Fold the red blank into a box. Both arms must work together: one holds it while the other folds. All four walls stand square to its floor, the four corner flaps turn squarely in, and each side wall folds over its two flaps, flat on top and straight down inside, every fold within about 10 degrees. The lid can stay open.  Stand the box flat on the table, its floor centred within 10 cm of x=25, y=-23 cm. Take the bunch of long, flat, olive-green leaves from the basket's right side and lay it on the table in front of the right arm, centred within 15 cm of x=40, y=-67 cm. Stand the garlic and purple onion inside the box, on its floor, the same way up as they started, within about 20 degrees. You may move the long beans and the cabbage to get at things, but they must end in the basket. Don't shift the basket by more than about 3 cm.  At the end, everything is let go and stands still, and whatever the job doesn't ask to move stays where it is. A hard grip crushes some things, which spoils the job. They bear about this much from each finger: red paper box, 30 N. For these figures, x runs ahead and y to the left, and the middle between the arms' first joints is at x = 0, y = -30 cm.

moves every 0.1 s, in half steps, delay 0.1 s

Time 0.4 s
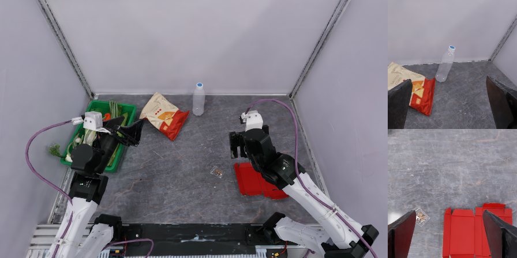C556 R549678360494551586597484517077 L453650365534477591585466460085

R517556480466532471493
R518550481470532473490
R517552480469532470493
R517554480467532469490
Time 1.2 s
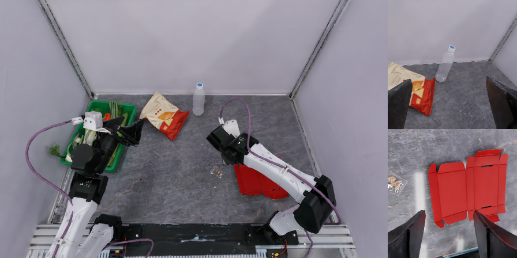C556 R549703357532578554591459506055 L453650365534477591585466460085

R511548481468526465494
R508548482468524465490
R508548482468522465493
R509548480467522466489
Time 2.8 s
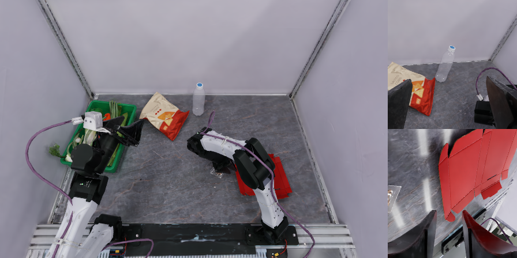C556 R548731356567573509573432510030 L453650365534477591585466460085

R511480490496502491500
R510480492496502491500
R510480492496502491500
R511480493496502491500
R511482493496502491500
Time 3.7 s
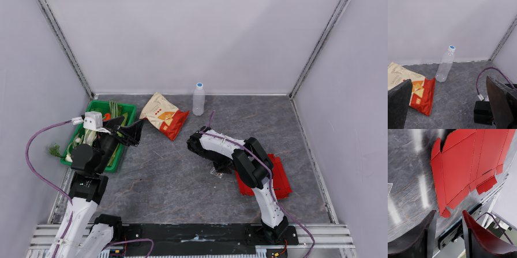C556 R549729355570571506570429510030 L453650365534477591585466460085

hold
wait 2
R502530504
R505552503502496501500
R505568503
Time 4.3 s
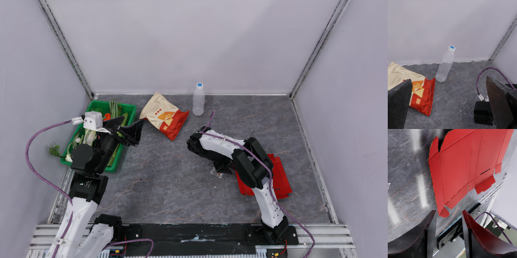C556 R549729354571570506569429511030 L453650365534477591585466460085

R505568503502496504500
R502554508504496505500
R506540510504494505500
R511528509502494504500
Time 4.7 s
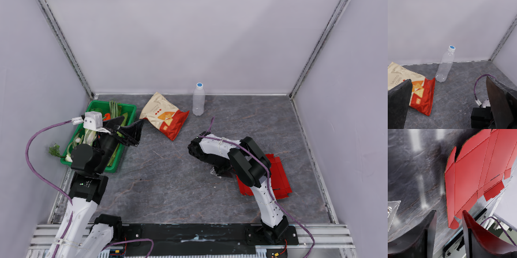C556 R550737354571570506569428511030 L453650365534477591585466460085

R518520508
R521514508
R521508508
R517504507502496504500
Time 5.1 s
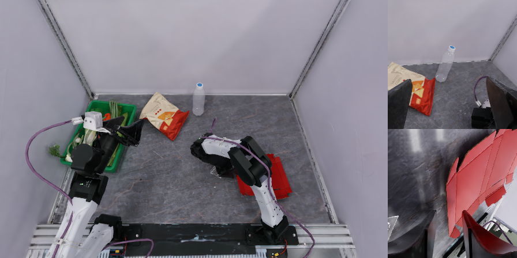C556 R553740354572569506569428511030 L453650365534477591585466460085

R513500505502496504500
R513496505504496505500
R514494504504498505500
R510492503504498505500
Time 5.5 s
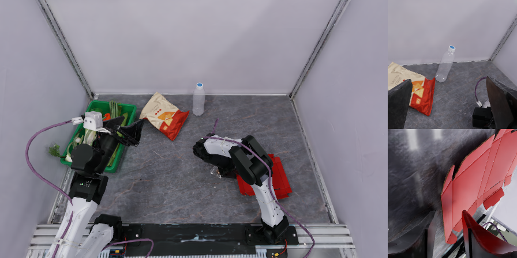C556 R556741354573568505568427512030 L453650365534477591585466460085

R503492506506498506500
R499492506507496509500
R499492506505496508500
R499492506505496508470
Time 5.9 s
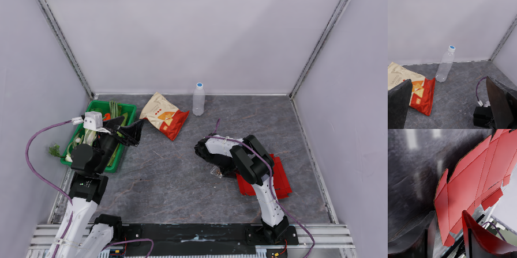C556 R557741354573568504567427512030 L453650365534477591585466460085

R497492505506496506470
R497492505506496506481
R498496503504498505500
hold
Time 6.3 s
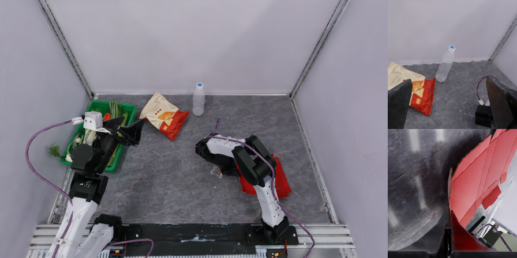C556 R557740355571570507569429511001 L453650365534477591585466460085

hold
hold
hold
hold
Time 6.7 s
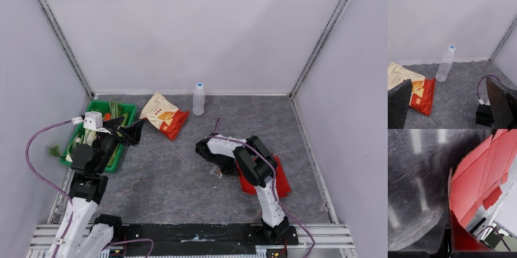C556 R557740355570571508570429511001 L453650365534477591585466460085

hold
R496474507498508508500
R489446514494514518500
R482422522492518525500
R480404530494524534500
R485398526494526538500
R491418511490524533500
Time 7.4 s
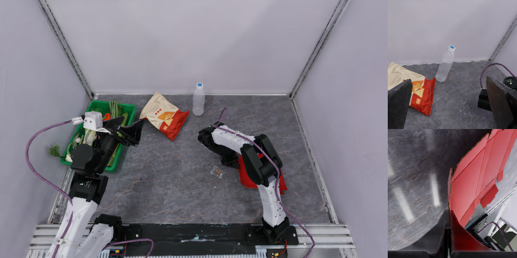C556 R555731362563578504578437503001 L453650365534477591585466460085

R494422506490526536500
R492424505490528541500
R489422507494532545500
R484420507501534549500
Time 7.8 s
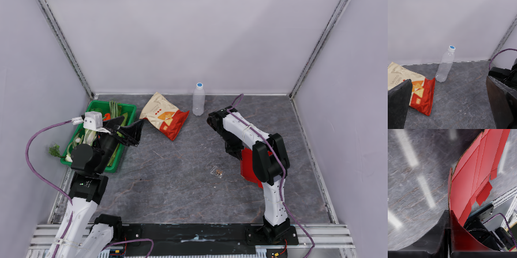C556 R557720367550587496586450492001 L453650365534477591585466460085

R483430501503536550500
R477440496504536551500
R464452495507538551500
R454460496512540551500
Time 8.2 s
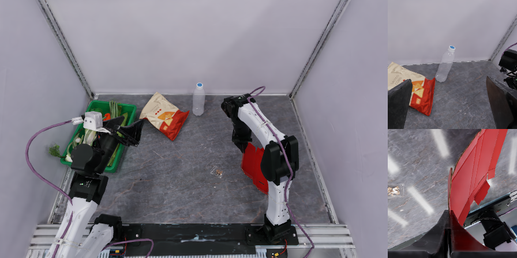C556 R559711369530595492592469475001 L453650365534477591585466460085

R441470498517542550500
R436478499520544549500
R423490501518550543500
R411496505519554539500
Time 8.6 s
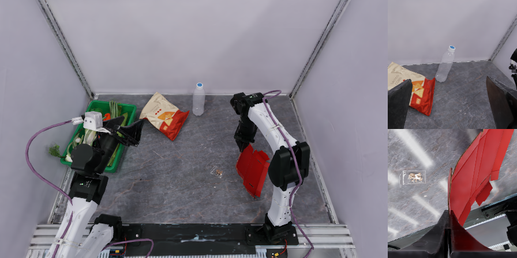C556 R555707367512599495589487457001 L453650365534477591585466460085

R397498509517558534500 L491518507490494497500
R386498505518560532500 L482536510481488493500
R376494501519560530500 L489560503468486491491
R375490496520560528500 L498576492459488487491
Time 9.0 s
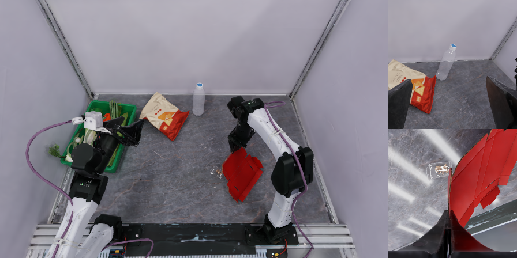C556 R545708365502600501577499436001 L452652365532480593586464463084

R397488502517548526500 L503570488465490489493
R397488504518544525500 L504572486463492488490
R396490506518542525500 L500568484465490489490
R389492504519542523500 L504566481466492487493
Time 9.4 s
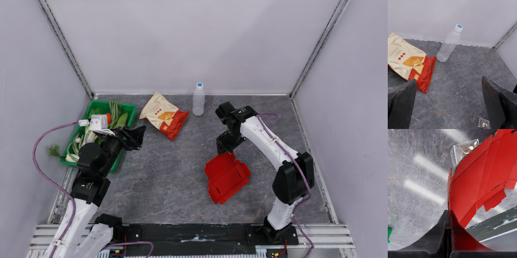C556 R532707363496599509562510422001 L454662364529496596585455472071

R381490504522534522500 L508570482465492489490
R383488510523530520500 L508572482465492489490
R386488516523524520500 L508570482463492488492
R415490517518520517500 L501552487473492491500
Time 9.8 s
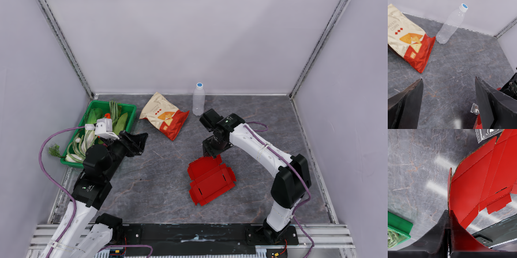C556 R517707360492598519552520417001 L456671361528509596582447481058

R410496519514510515500 L501554487473492491490
R403500519512502514500 L504556486471492490490
R389502515511496513500 L510562483469494489493
R385508530508496514500 L511566481468494488489
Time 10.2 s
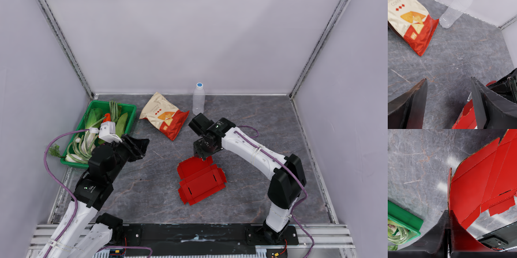C556 R508707360490596525548526417001 L458678359527521594580441490049

R391512547508498514500 L508566482466494487490
R395518563506500513500 L508566482465494489492
R420514548505500512500 L505548487475494492500
R429520546503500511500 L512562484468494491490
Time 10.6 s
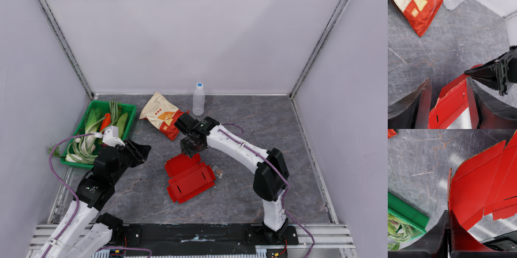C556 R495711366488596527550529418001 L460686356528532590577436499039

R435524543503500511500 L516576481462494489490
R429530553503500511500 L518592478454494487483
R431544557503500511500 L519600476450494487490
R437546556504500509500 L521596476451494485484
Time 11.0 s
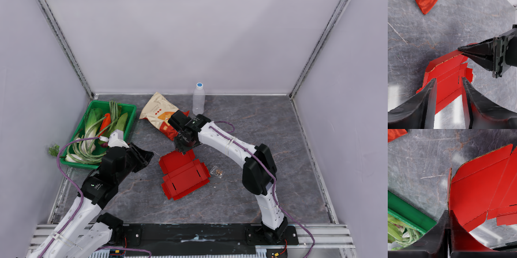C556 R489715371487595527549530418001 L462696353528546584574434512023

R445540554504500509500 L521584476456496483490
R451528548505500512500 L520568477463496485492
R457522542505500512500 L513554482471498490489
R465520535504500509500 L508544486476498493490
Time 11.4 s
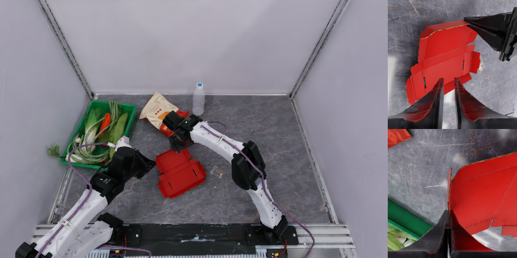C556 R484723376487596527549529418001 L465710351529562573570435528008

R466516531504498509500 L504536489481498496500
R468514527502498508500 L504534489485498498500
R470514524502498508500 L502530489487498499500
R472512523502498508500 L499528490488498500500
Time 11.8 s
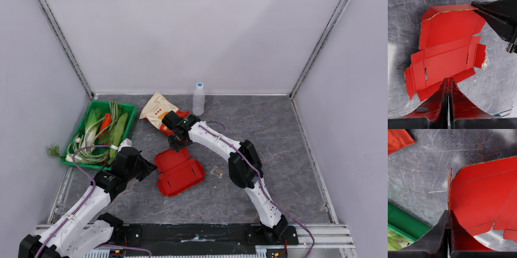C556 R482725379487595527548530418001 L466715349529568568569436534000

R474514520502498508500 L498526492488498500500
R473514521502498508500 L501526491488500500500
R473512521502498508500 L501524491488500500500
R473508519502498508500 L500518493491500499500
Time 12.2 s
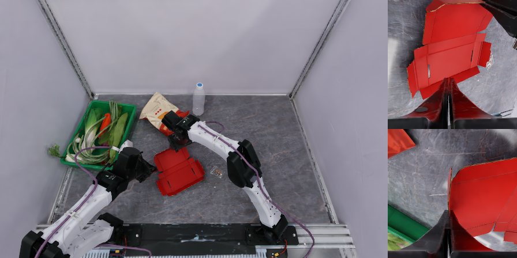C556 R482727380488596527548529417001 L466717349529571565569438537000

R474506517502498508500 L499512495
R475502515502498508500 L499510495
R475500515504498509500 L497510494
R476502514502498508500 L496510495
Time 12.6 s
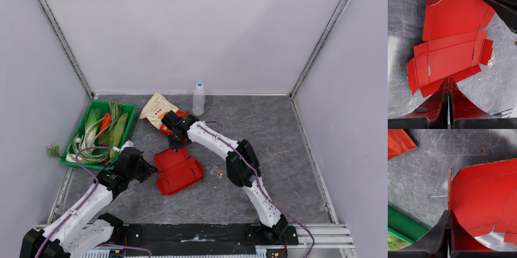C556 R481727381487595527548530417001 L466718348529571564569438538000

R481504509500498507500 L496508495
R484502507501498505500 L497504498
R490500501
R494496499
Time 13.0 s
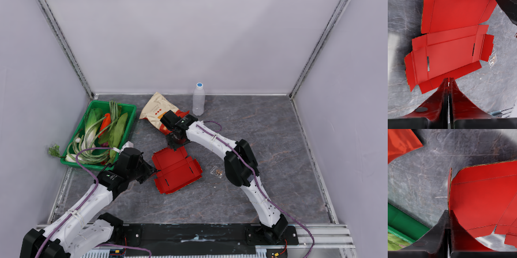C556 R479728382486595528548532418001 L466719348529572563569439539000

R497496498
R499498497
hold
hold
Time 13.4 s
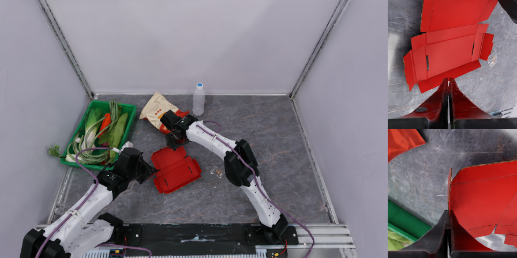C556 R479728382484595528548532418001 L466719348529573562569439539000

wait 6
R503500499 L522512518506496497500
R500502500 L542526534513492494500
R500504500 L559532549518490490500
R500506500 L570532555521492489500
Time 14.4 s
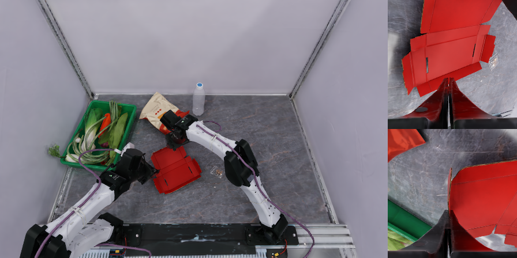C556 R479728382484595528548532418001 L468723348529573562568439540000

R501508503 L569526560524492486500
R501510503 L564512557527494486500
R501512503 L553518543521496489500
R501514503 L542520532515498495500
